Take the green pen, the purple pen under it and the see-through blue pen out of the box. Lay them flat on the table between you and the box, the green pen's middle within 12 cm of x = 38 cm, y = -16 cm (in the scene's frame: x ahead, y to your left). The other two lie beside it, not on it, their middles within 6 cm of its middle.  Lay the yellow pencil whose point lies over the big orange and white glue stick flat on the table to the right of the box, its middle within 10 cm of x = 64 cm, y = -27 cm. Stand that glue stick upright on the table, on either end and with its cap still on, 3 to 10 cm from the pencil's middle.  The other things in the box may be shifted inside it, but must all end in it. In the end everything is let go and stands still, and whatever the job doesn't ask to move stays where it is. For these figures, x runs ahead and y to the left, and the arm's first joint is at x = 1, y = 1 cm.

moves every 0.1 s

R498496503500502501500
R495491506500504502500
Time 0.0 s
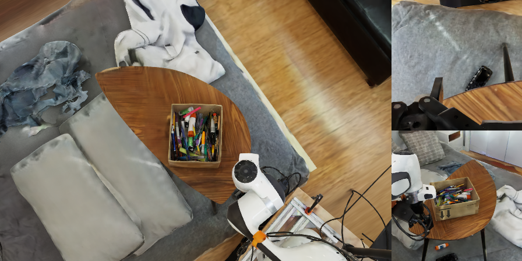C575 R553852288518598498425512435083e607761191

R489482513500509505500
R484473520500513507500
R477465529500518510500
R472462535499522511500
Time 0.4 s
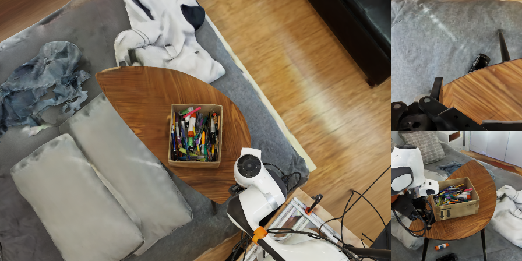C575 R550847291513599498420509441083e606760192

R466464543498524511500
R462467549498524511500
R457476557498522510500
R453483563498521509500
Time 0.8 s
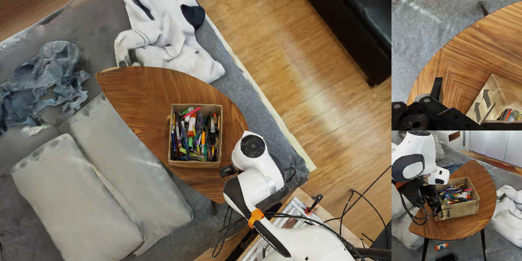C575 R540837302500600497408499460083e600756200

R451492567498520508500
R449498569498520508500
R450501567498519508500
R452502565498518508500
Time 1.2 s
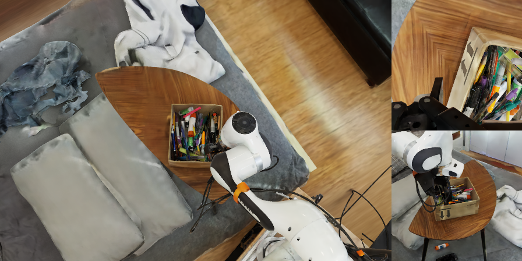C575 R525836321489599498403489479083e588750217

R459501556498515507500
R465499548498513506500
R474498535499510504500
R481496526499507503500
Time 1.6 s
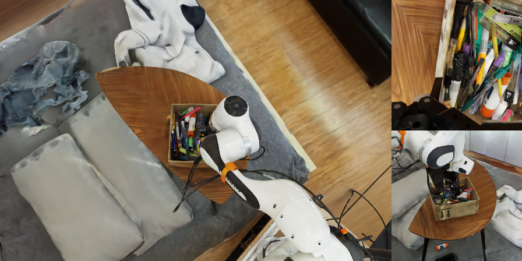C575 R516837333485599498402485490083e580749228

R488495516500505503500
R492494510500504502500
R494494507500503502500
R495495505500502502500
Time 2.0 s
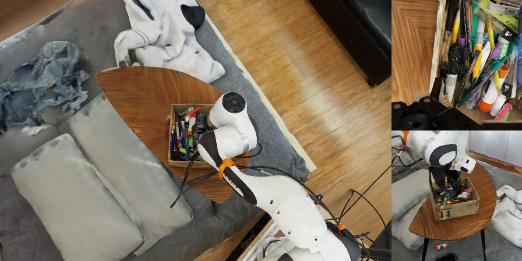C575 R515837335484599499402484492083e579749230

R496495505
R496496505
R496497504
R497498503
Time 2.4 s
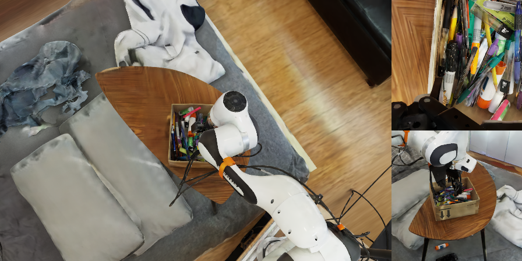C575 R514836336483598499402483493083e579749230

R498500502
hold
hold
hold
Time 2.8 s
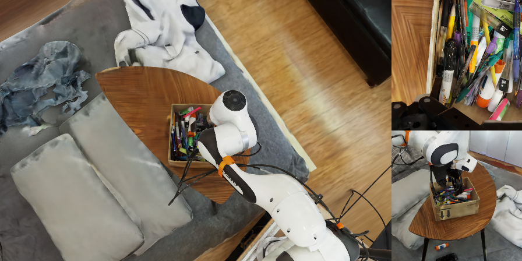C575 R514836337482598499402482493083e578749231

hold
hold
R493502498499499499460
R486505498498497498460
R471511497497494497460
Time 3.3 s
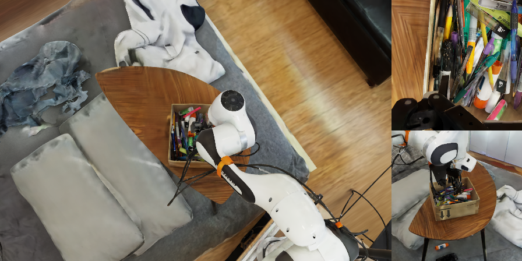C575 R513836336483598498402482492071e578749231

R460517497496491495460
R453526496494488494460
R450533496492487492466
R462538497493489493475
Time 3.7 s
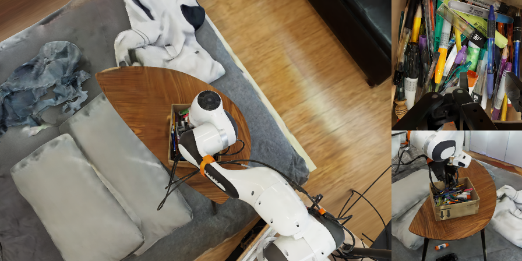C575 R500842335487599494402486484037e571751238

R473540498494491495483
R488532499496493496492
R496522500498495498500
R500510501499496499500
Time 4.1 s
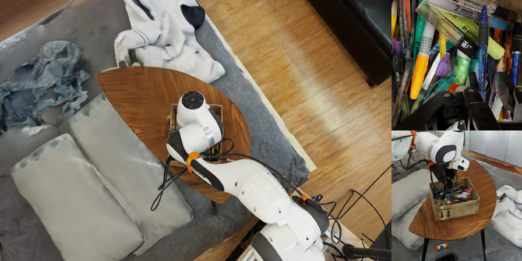C575 R493854334492599488403490479020e563754246

R500502502500497500500
R500498501501497501500
R501498501501497501500
R501499500500497501500
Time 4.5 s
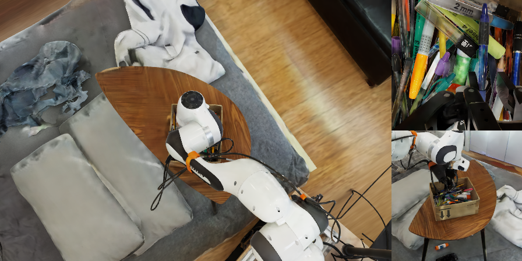C575 R493854334493599488403490479020e563754247

R501499500500497501500
hold
hold
hold
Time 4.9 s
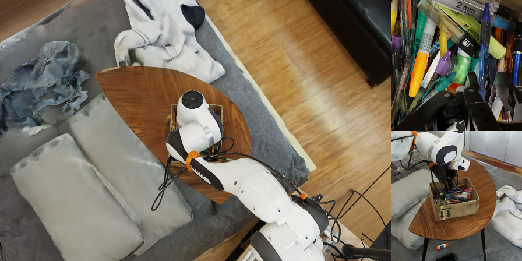C575 R493854334492599488403490476020e563754247

hold
hold
hold
hold
R499505499502501500500
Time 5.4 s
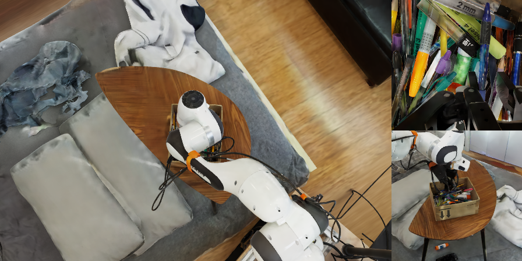C575 R493854334492599487403489476020e563754247

R499510499503502500500
R499512498503502500500
R501515496
R502515496
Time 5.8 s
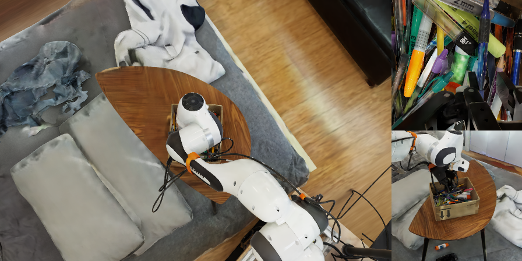C575 R492856334491599490404489476020e563754247

R502515496
R501513497
R501513497
R500513497
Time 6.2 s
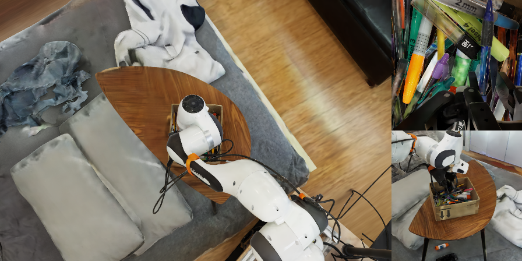C575 R492859334491599490404489476020e563754247

R500512497
R500510498
R500508498
R500507498
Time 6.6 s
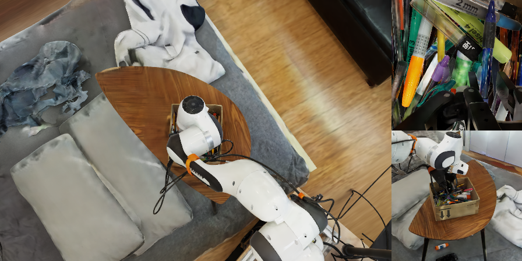C575 R492860334491599490404489476020e563754247

R500506498
R500506498
R500505498500502499480
R500503499500501499480
R500501499500501499484
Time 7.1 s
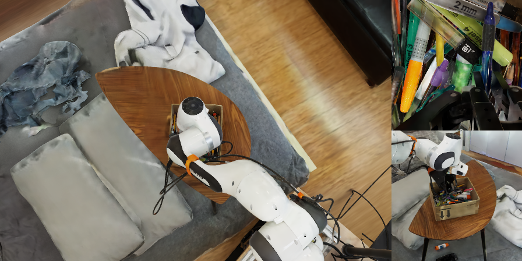C575 R492861333491599490403489477011e562754247

R501500500501500500490
R501500500501500500490
R501500500501500500490
hold
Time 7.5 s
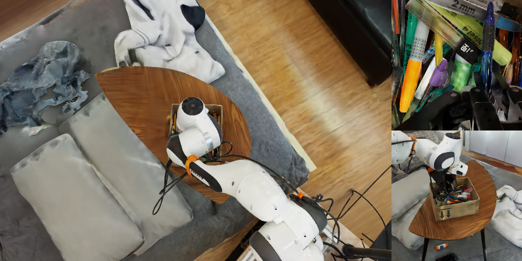C575 R492861333491599490403489478011e562754247

hold
R501493502
R501487503
R502477505500501499490
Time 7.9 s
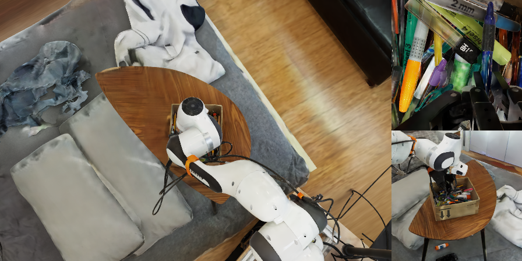C575 R492861334491599491403489478011e563754246

R504467507501502499490
R511452509501507499490
R518440508501511498490
R537441510502514498490
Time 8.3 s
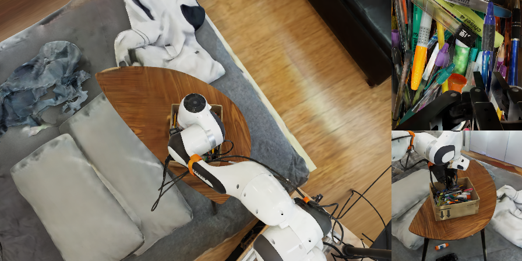C575 R493850337490599495402489485011e565753244

R553447512502515498490
R568463514501514498490
R577478514500513498490
R572490510500510498490
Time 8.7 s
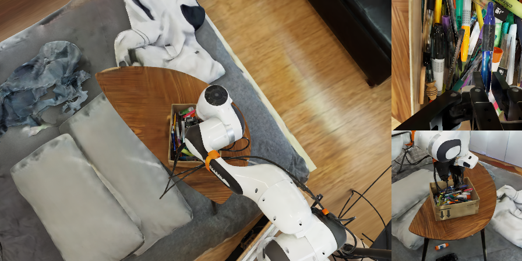C575 R511840343490599500401490499011e572751239

R563495506499508498490
R545496501499505499490
R530495499
R518495497
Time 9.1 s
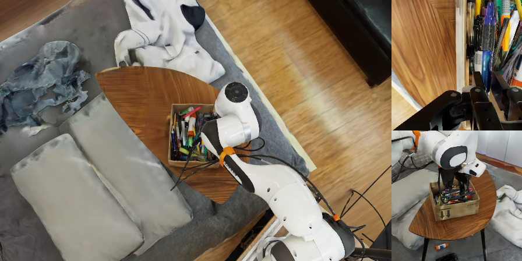C575 R524840345490600500401490507011e576750236

R510495497
R507495497
R506495498
R506494498
